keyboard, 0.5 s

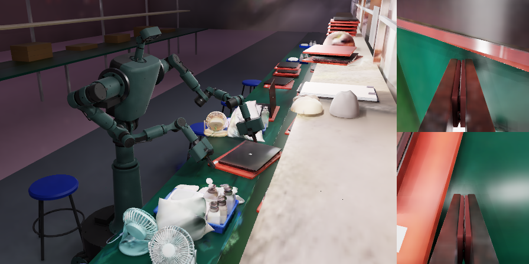R 75 828 1757, 59 77 -24, -42 4 -91, 0. L 346 829 2089, 35 93 -14, -85 38 36, 0. Camera 853, 0 34 94, 100 0 0

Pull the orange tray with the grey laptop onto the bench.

R> d6 f4 w9 L> a6 f1 s8
